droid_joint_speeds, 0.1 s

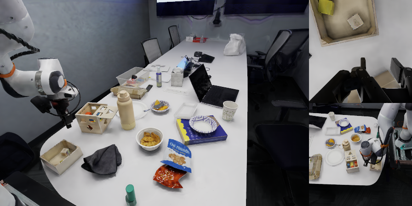R joints 7 20 25 -138 -9 155 54, 390 284 148, -9 6 -99, 27 96 3, 43. Camera 27 -412 649, 76 37 -53, 41 -91 -4

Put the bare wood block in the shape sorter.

[0.09, 0.03, -0.07, -0.23, -0.49, 0.25, -0.21, 0.51]
